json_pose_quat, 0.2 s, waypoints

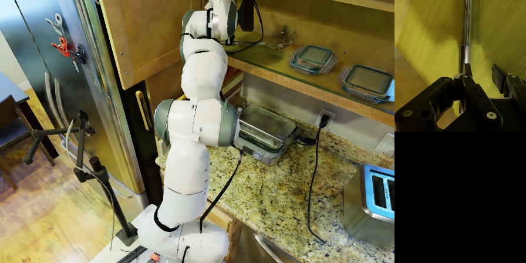R 726 328 558, 60 14 -79, -67 -46 -59, 28. Camera -203 -220 1051, 55 45 -70, 62 -78 -1
{"arm": {"position": [0.726, 0.328, 0.558], "rotation": [0.223, -0.820, 0.471, -0.238], "gripper": 0.028}}

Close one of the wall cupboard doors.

{"arm": {"position": [0.680, 0.312, 0.566], "rotation": [0.222, -0.826, 0.445, -0.266]}}
